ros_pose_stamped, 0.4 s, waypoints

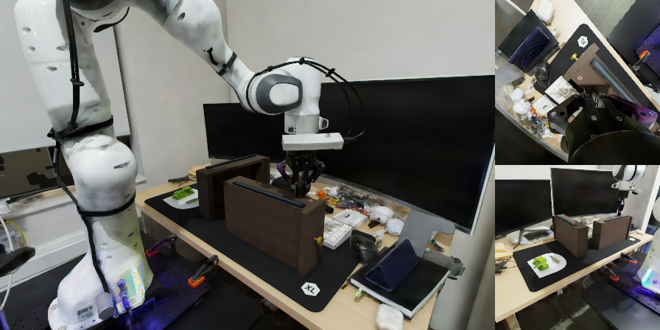R 409 -260 207, 0 0 -100, -66 75 0, 16. Camera -164 -589 488, 70 65 -29, 67 -74 -3
pose: {position: {x: 0.4089, y: -0.2601, z: 0.2065}, orientation: {x: -0.351, y: 0.937, z: 0.000, w: 0.002}}
gripper: {position: 0.0156}

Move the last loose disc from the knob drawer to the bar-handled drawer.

pose: {position: {x: 0.4108, y: -0.2582, z: 0.2192}, orientation: {x: -0.350, y: 0.937, z: -0.002, w: 0.001}}
gripper: {position: 0.0000}
